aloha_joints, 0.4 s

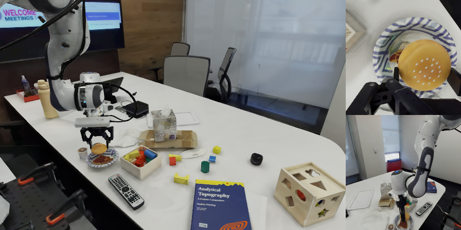R joints 3 41 15 -127 -34 159 1, 455 193 87, -7 -4 -100, -72 70 2, 70. Camera 35 -599 642, 69 58 -43, 64 -77 -1
[0.052, 0.715, 0.265, -2.214, -0.599, 2.776, 0.013, 0.79]

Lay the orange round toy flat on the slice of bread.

[0.079, 0.765, 0.236, -2.170, -0.615, 2.791, 0.033, 0.34]
